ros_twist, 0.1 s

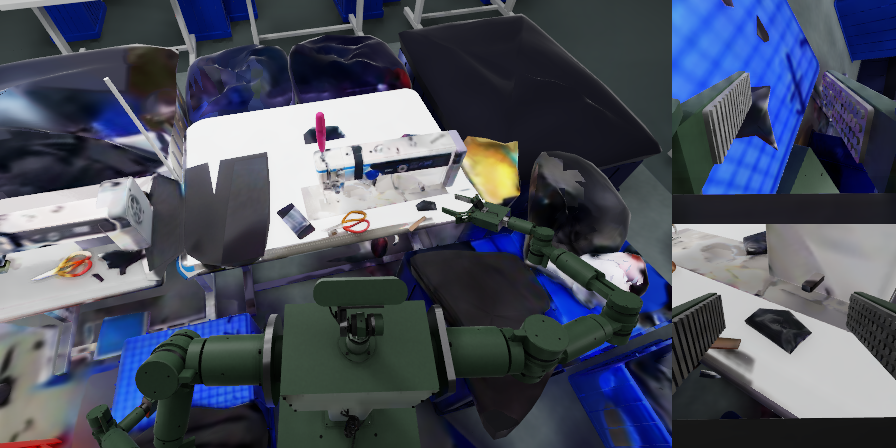R 616 -413 88, 66 65 -38, 71 -71 0, 78. L 124 593 -246, 73 -37 -58, 43 -41 81, 48. Camera -188 42 1182, 55 -1 -83, -3 -100 -1

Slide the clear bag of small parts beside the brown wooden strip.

right_twist: {linear: {x: -0.008, y: -0.005, z: 0.004}, angular: {x: 0.05, y: 0.06, z: 0.01}}
right_gripper: {position: 0.085}
left_twist: {linear: {x: 0.000, y: 0.000, z: 0.000}, angular: {x: 0.00, y: 0.00, z: 0.00}}
left_gripper: {position: 0.050}
